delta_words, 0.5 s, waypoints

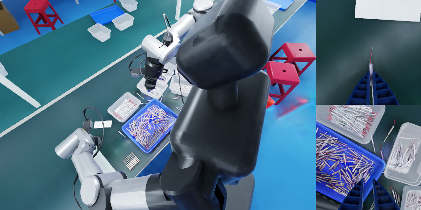R -46 699 506, -19 98 4, 20 0 98, 15. L -364 884 264, -6 95 31, 98 -1 22, 5. Camera 917, 0 86 50, 100 0 0

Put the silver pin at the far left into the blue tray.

R right 0 close 1 L right 49 up 31 away 18 cw 1 close 5
